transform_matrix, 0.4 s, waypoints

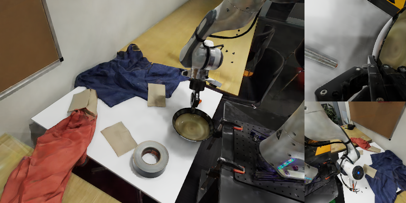R 345 -181 57, -11 48 -87, -14 86 49, 4. Camera 409 520 731, 15 -71 -69, -95 -29 9
matrix: -0.984 -0.140 -0.109 0.345 -0.175 0.861 0.477 -0.181 0.027 0.488 -0.872 0.057; gripper: 0.004

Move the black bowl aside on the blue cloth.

matrix: -0.985 -0.146 -0.090 0.353 -0.171 0.845 0.507 -0.182 0.002 0.514 -0.858 0.049; gripper: 0.000
